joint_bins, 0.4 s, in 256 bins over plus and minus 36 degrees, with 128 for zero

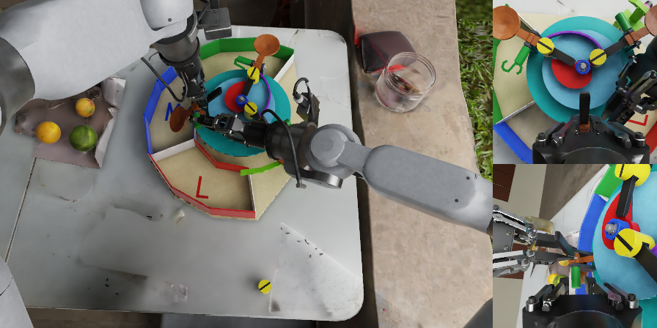R joints -153 -42 102 106 154 -7 3, 513 81 132, 37 84 -40, 9 -46 -88, 21. L joints 109 80 -59 -77 -87 30 53, 550 76 150, 2 -12 -99, -98 -20 0, 14. Camera 122 -27 896, 37 1 -93, 4 -100 0

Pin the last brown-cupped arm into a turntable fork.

130 133 128 131 128 126 128 59 128 128 128 128 128 128 128 0
